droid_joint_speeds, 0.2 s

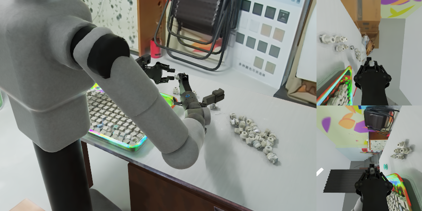R joints 25 26 -50 -65 119 21 24, 540 -25 146, 65 76 1, 1 1 -100, 18. L joints -34 29 59 -57 -124 29 -31, 543 23 143, 52 -85 -1, 0 -1 100, 27. Camera -366 -699 777, 62 55 -56, 66 -75 0

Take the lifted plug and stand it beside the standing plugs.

[0.16, -0.01, -0.09, -0.03, -0.20, -0.11, -0.30, 0.94, 0.02, 0.13, -0.02, -0.05, -0.02, 0.07, -0.04, 0.62]
